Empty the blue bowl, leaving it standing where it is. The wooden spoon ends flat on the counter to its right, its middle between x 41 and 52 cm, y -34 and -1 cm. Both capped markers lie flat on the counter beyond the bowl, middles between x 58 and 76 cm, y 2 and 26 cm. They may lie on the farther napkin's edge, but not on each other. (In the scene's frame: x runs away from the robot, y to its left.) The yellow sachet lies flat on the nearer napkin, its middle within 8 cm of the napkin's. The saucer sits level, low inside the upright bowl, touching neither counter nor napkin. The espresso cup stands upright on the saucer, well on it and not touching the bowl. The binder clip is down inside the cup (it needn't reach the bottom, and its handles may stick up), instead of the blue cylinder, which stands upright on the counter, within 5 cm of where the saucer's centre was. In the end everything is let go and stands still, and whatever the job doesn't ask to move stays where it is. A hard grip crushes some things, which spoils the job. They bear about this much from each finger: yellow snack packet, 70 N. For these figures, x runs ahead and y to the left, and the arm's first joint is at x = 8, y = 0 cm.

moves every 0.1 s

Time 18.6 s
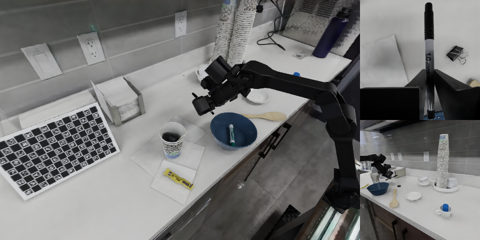C547 R525624379466585541582505558008

R486542517499488491492
R495538506496493491492
R499528501496496494492
R500519500
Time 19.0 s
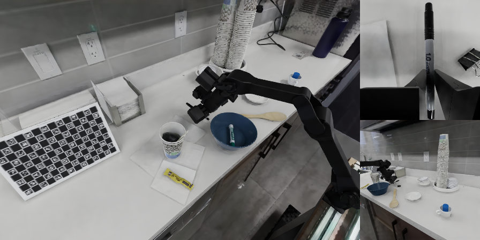C547 R522640383470589533574500567008

R500517500
R500510500500500500521
R500504500500500500521
R500499500500500500519
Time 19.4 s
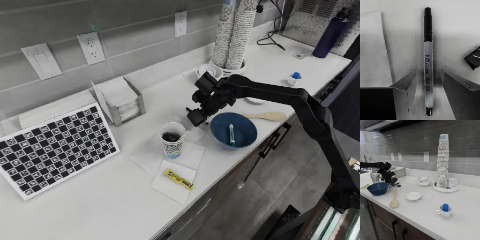C547 R522644383471590533574500567030

hold
hold
hold
hold
R501488499502502502500
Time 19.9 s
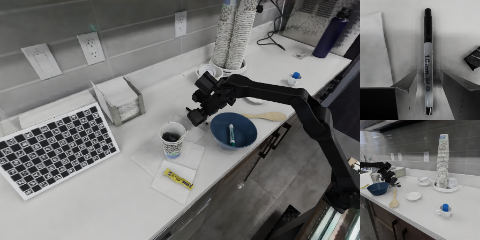C547 R522643383471590533574500567028

R502476498503504505500
R507465493503508506500
R510460488502512506500
R521467477500519504507
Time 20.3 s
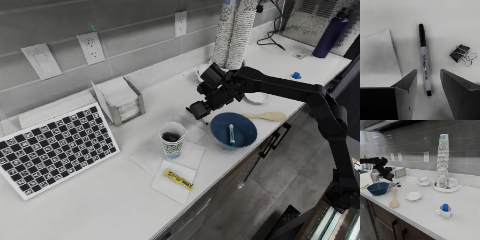C547 R525630380469586541583503556030

R530476468498525501507
R538490459494529498500
R541496454492532496500
R542499455492532495500
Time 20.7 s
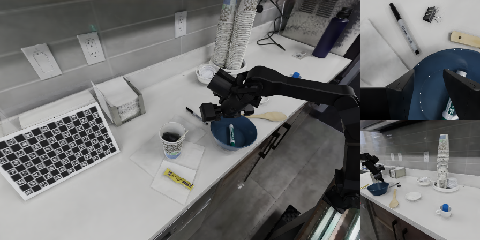C547 R538625363490590543598503518036

R541500457493531495500
R532500465495523497500
R524500474496518498500
R512500487498509499500
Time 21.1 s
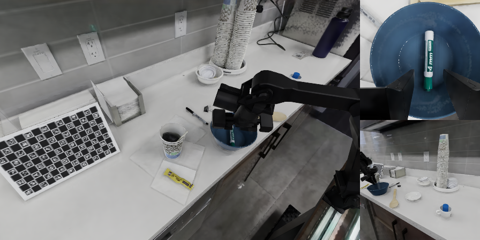C547 R550624350506592538599499488036

R505500495
hold
hold
hold
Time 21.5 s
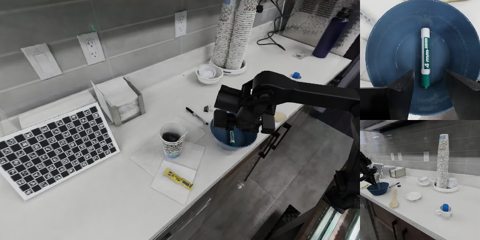C547 R550624349507592538599498487036

hold
R501511505
R501522509
R501531512
R501532512
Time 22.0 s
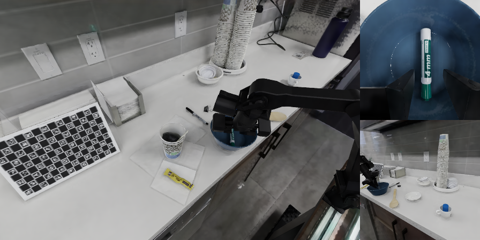C547 R551633353507592538599498487036

R501526510
R501519508
R500516507
R501516506
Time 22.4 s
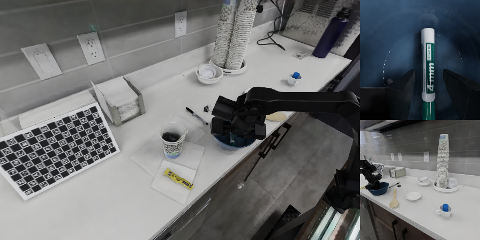C547 R551640356506592538599499487036

R501510504500501500465
R501505501499501500465
R500501500500500500480
R500500500500500500487
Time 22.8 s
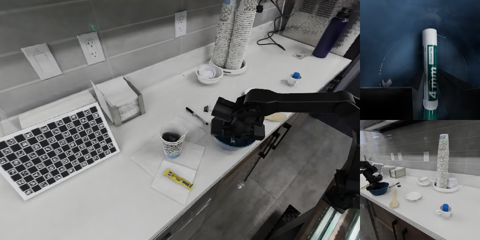C547 R552643357506592538599499486014

R500500500500500499487
R500500500500500500487
hold
hold
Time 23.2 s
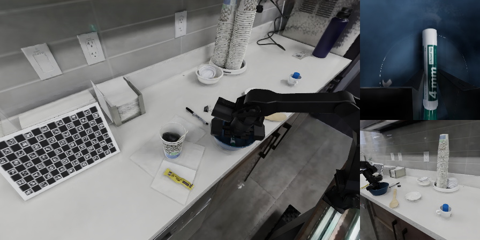C547 R552643357506592538599499486014

hold
hold
R499486500500498500490
R499471500500496500490
R493458503501491502490
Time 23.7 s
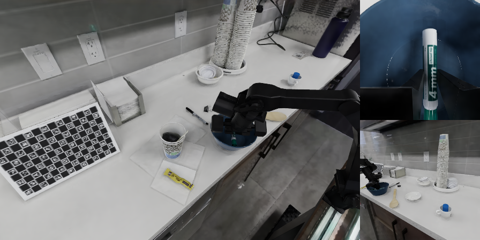C547 R551638357505592538599499489014

R488453506502487503490
R466463517507477506490
R449475525512469507490
R438485530514465507490
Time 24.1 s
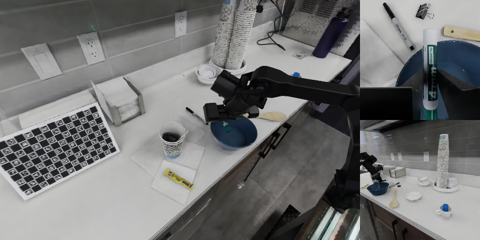C547 R539623363488589545598504518014

R437485530515465508490
R440492529513466507490
R442499527511467504490
R465523517503477496490
